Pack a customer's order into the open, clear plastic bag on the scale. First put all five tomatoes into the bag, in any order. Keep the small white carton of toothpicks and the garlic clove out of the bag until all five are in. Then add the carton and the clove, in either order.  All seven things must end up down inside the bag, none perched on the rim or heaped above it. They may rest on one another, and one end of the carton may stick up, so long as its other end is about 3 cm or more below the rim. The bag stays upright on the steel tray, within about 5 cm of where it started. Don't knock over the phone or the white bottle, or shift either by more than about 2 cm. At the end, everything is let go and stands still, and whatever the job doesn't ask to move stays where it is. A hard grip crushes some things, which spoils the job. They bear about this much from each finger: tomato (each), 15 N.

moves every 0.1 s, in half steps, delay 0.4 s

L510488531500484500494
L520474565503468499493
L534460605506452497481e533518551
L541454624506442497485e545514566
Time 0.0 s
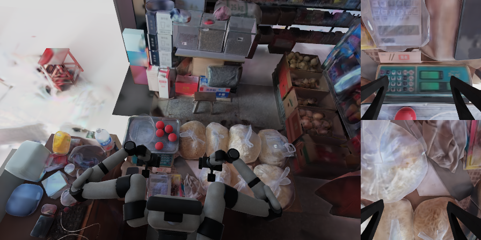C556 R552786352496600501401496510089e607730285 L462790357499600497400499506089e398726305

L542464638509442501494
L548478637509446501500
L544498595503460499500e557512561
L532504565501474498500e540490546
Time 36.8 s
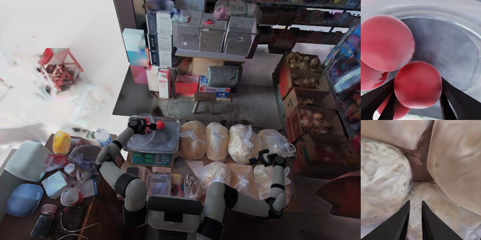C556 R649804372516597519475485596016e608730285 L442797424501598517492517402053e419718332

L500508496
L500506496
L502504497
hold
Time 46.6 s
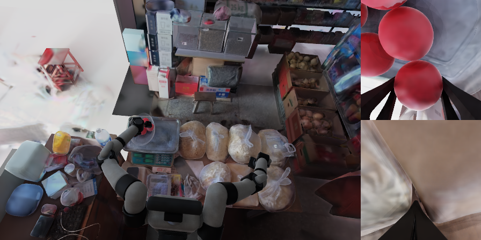C556 R643827371517597516411508545000e593730313 L429793417478597502525508404057e423713334

R497480505 L502514492
R498464503503502499500 L502514492
R504448505504504500500 L503514490
R511442504504520505514 L502512492
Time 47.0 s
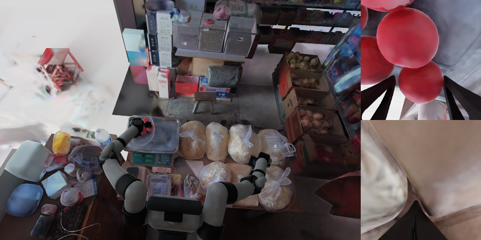C556 R643827373515597519411504546000e594733312 L429795418478598503525509404069e424715335

R518444501505534507510 L500508493
R521446503508540507520 L500506496
R531450499506544506514 L499504497
R530456501505536503508
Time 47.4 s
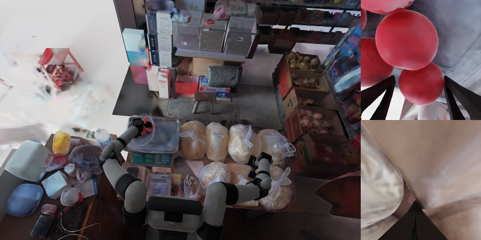C556 R640825372513597519412503547000e598730307 L429795418478598503525508404069e424715335

R523464504504524500500
R520472502504512498500
R518476506
R517480507
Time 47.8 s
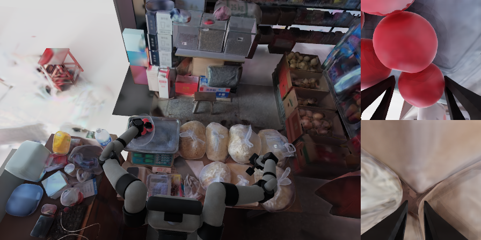C556 R640818372509598519431493572022e601724303 L429796417479598502525508404069e424716335

R515480506
R513480505
R516480505
R513484505
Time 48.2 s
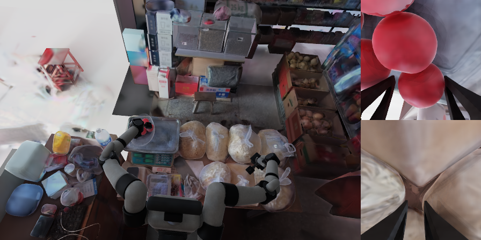C556 R640817371509598519436491577023e602722301 L429796417479598502525508404069e424716335

R505492503
hold
hold
hold
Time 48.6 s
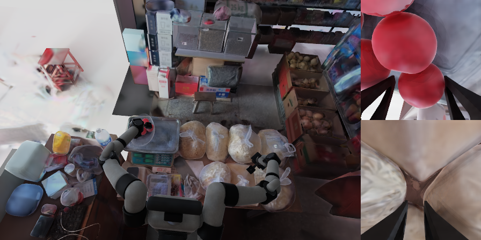C556 R642815372510598520437491577023e602721301 L429796417479598502525508404069e424716335

hold
hold
hold
hold
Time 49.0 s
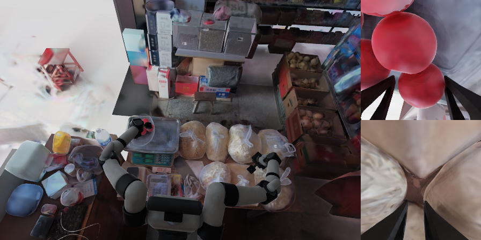C556 R642814372511597520437491577023e602721301 L429796417479598502525508404069e424716335

R494504490492484498495 L507468500
R489506480484468495495 L514438499
R479510472479452492490 L521400496
R472512472477444491491 L523366504507502500500
R472514472478448490493 L528390475509508489495
R473522470480454491495 L531432439507512481495
R479530476489470496495 L524474403503516474490
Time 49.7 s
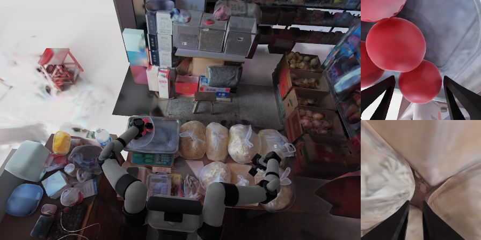C556 R643815368512598514428499570018e602721302 L431794414480598498526504403070e423714335

R492538482495486497500 L523492389503518471490
R497540482497494498500 L525502382501520470490
R494536487 L528502389501520470490
R491520495498498503512 L529520399501518475490
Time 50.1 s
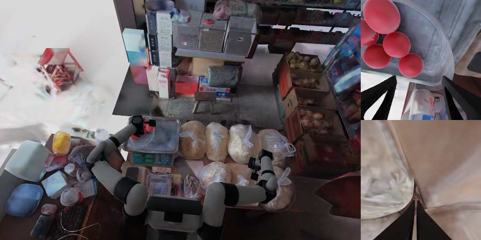C556 R637817363517598505408515536001e602722302 L441775406492600503518504402064e414701326

R488512497500500504512 L526540408500514479490
R484512500500500504510 L526570423497510485490
R485512498 L523586444499506490490
R485512498 L521598464502504497490
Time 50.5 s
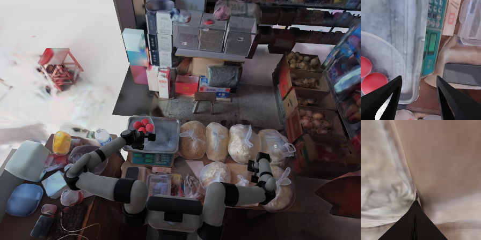C556 R638822361520598504407518531001e602724301 L449777382515599501504501400047e403695309

R485512498 L524602475503504499490
R485512498500500504495 L525594485503502499490
R486514496500500504495 L523584488503502499490
R490520494498500503495 L515564497503502499490
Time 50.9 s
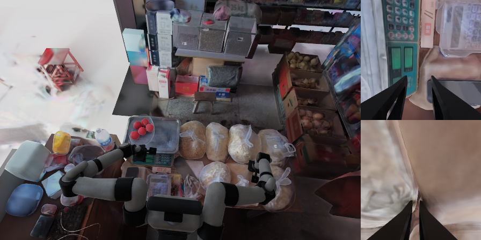C556 R639822361521598504407519531010e602724301 L453792367525597498498499400032e400697304

R495522493 L512550503503502499491
R491526495 L508522509504502500493e500530504
R491530492 L510502511504502500495e498516499
R488530493 L507492508504500500495
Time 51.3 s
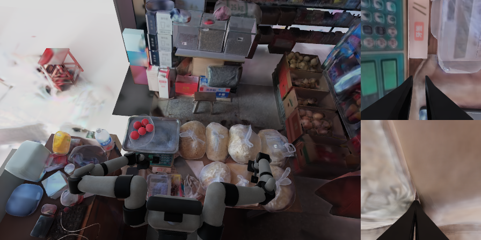C556 R638823361520598504407518531000e601724301 L457812362525597497497498400016e401709308

R488530493 L500492507
R487526490 L501490510
R487522490 L498492511
R485520489 L499494509
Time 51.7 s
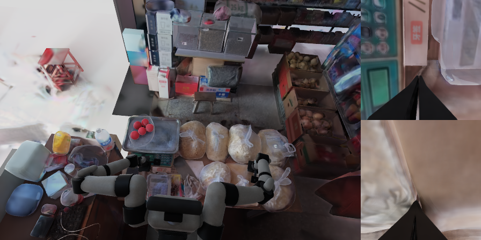C556 R639825361521598504407518531000e601726302 L458818362526597498497498400001e401715309

R485520489 L499496506502500501505
R486520487 L500496504
R486518487
R486520487
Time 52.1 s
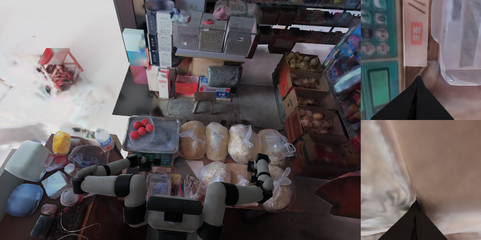C556 R639826361521598504407518531000e600727303 L458817362526597498497499400000e401715309

R489520487
R489518487
R485518489
R485518489
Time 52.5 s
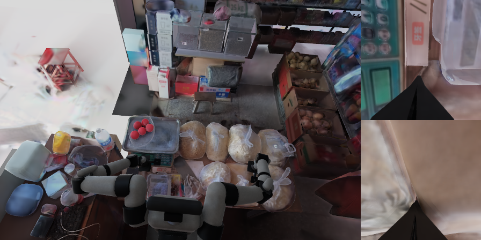C556 R639826361521598504407518531000e600727303 L458817362525597498497499400000e401715309

R486518487
R488518488
R488512488 L500516500
R487506490 L500532500500502500500
R487506490498500503509 L503540499
R487508490498500503509 L512542495
R487508490498500503509 L521526496
R489510491496498502506 L524516491
R490510489496498502505 L521508484499498497500
R488510488 L517506480498496499500
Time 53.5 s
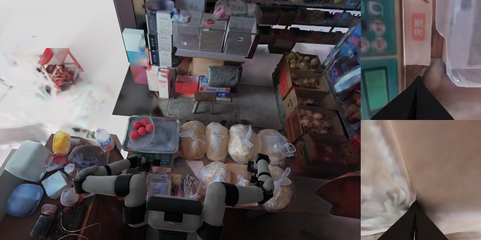C556 R639826361521598504407518532000e600727303 L457821363524597499496500400000e402717310

R489510487498500503495 L514506476
R489510487498500503495 L513506478497496498500
R495512485 L507490483498494496500
R495516485 L507474488498494496500
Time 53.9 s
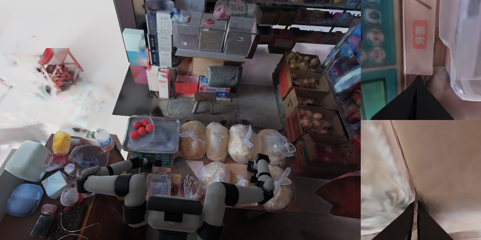C556 R639825361521598505407518531005e601726302 L460824363524597500497501400000e403720311

R496518486 L516472496498494499520
R496520486496500502505 L530476504500494500520
R493520489 L537488503500496500536
R490520489 L543498502499498497525
